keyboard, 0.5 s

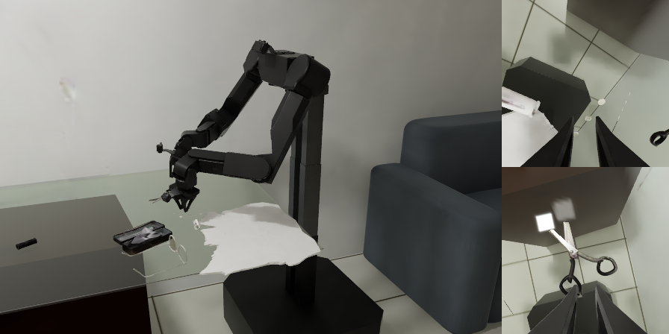R -336 704 1841, -42 91 -5, -12 0 99, 19. L -255 749 1600, -9 98 16, -78 -17 60, 23. Base. Camera 805, 0 34 94, 100 0 0

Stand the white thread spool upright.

L> d24 f1 s31 i6 q17 j2 z6
